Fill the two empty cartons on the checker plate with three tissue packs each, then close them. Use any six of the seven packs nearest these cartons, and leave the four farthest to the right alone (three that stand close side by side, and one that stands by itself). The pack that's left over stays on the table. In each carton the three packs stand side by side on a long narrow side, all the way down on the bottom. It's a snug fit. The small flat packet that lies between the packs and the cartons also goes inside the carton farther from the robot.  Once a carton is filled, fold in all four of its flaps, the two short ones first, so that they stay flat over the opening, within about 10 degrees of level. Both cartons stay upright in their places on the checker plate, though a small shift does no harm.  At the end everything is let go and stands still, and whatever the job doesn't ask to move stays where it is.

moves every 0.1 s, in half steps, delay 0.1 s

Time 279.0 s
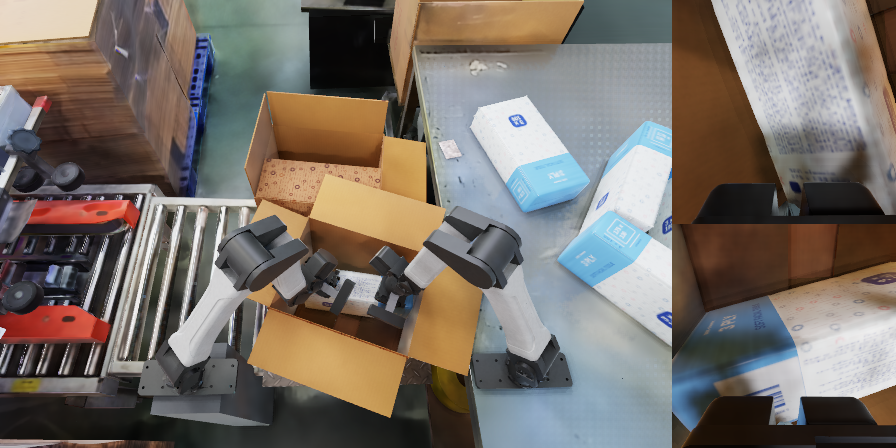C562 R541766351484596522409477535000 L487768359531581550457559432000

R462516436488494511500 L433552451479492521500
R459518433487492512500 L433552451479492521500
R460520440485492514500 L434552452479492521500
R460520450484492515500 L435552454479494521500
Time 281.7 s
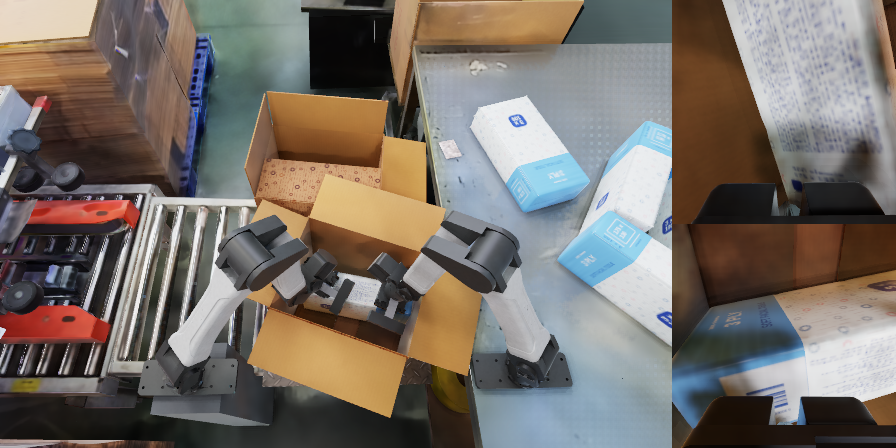C562 R541767348485596522409478534000 L486768360530581551457559431000

R486502508502500506500 L502492503
R486502508502500506500 L502494503
R486502508502500506500 L505494504
R486502508500500507500 L507494502
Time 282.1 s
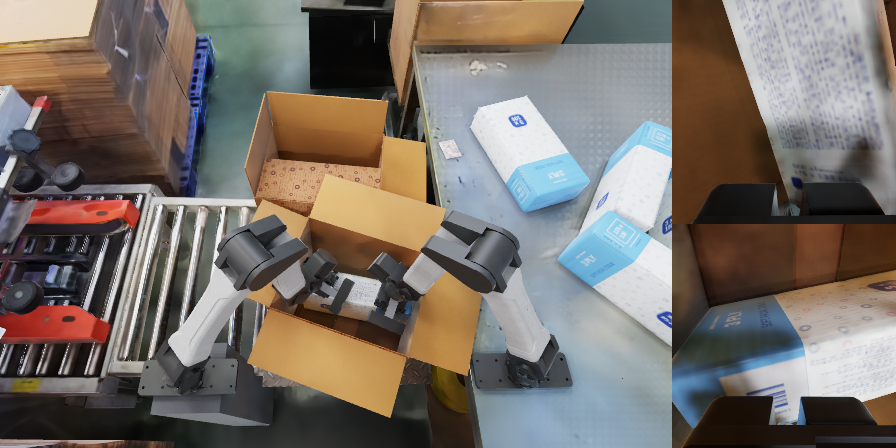C562 R541767348485596522409478534000 L486768360529581551457558431000

R486502508502500506500 L507494502
R488504511 L502496503502496499500
R491504514 L498496501500492500500
R494514502497498502500 L492510489495494504500
R498522491493498500500 L485524476489496506500
R505526484490498497500 L480534467485498506500
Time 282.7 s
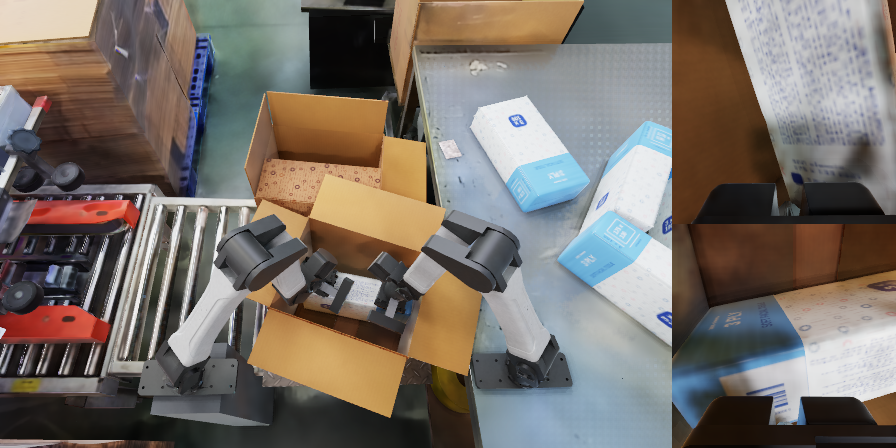C562 R541767348485597521409478534000 L485768360527581551458558430000

R510530477488498497500 L475540461482500509500
R485528464483492508500 L464548452478498514500
R460526450479486516500 L451556445474498519500
R457524447480488517500 L451554445474498519500
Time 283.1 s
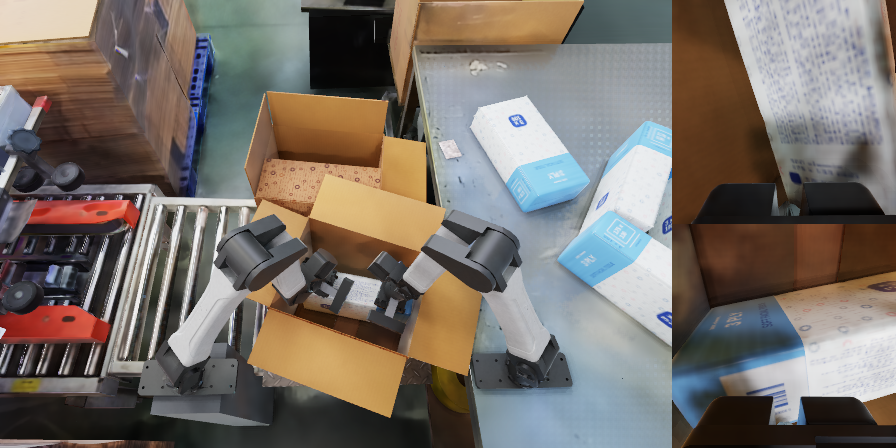C562 R541767348485597520409478534000 L485768359527582551459557429000

R455522444482490516500 L455552447475498517500
R450522435480490517500 L456552448475498517500
R446522425479490519500 L456550448475498517500
R444522419477488520500 L457550447474498515500
